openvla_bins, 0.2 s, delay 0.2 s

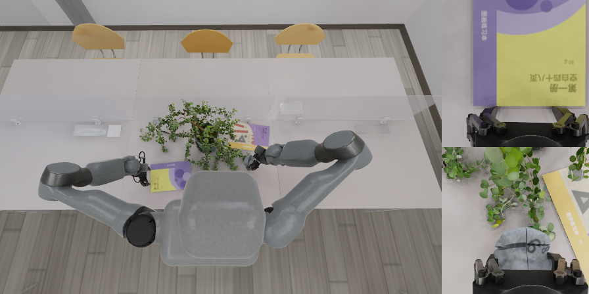R 182 92 1298, -26 20 95, 45 -84 30, 70. L -447 190 1346, 8 32 94, 10 94 -33, 89. Camera 1338, 0 -33 -94

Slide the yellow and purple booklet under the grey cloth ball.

128 128 128 128 128 128 181 144 126 128 128 133 127 255
